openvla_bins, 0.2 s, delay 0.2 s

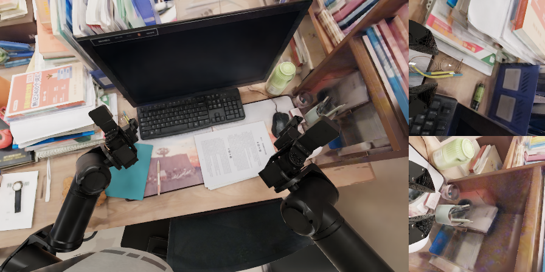R 320 -36 597, 60 -44 67, 70 69 -18, 35. L -317 -45 752, -34 -37 86, 86 -49 13, 46. Camera 780, 1 -25 -97

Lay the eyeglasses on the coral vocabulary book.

128 128 128 128 128 128 100 128 128 128 128 128 129 128
